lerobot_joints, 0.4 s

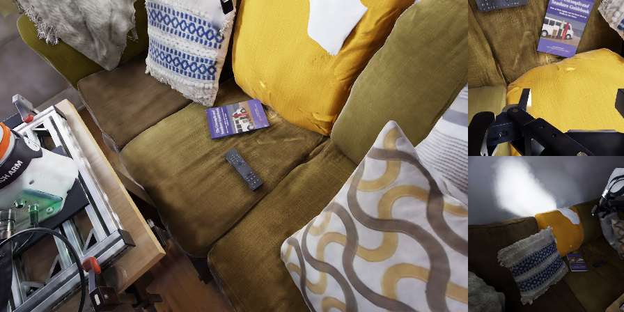R joints -1 -1 -3 -136 3 142 7, 527 -33 633, 12 2 -99, 23 97 5, 87. Camera 253 -470 893, 21 44 -87, 77 -63 -13
{"j1.pos": -0.6, "j2.pos": -0.9, "j3.pos": -3.4, "j4.pos": -135.5, "j5.pos": 2.9, "j6.pos": 141.8, "j7.pos": 6.8, "grip.pos": 99}

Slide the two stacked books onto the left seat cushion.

{"j1.pos": 5.1, "j2.pos": 30.4, "j3.pos": -3.3, "j4.pos": -123.8, "j5.pos": -0.2, "j6.pos": 166.4, "j7.pos": 10.8, "grip.pos": 99}
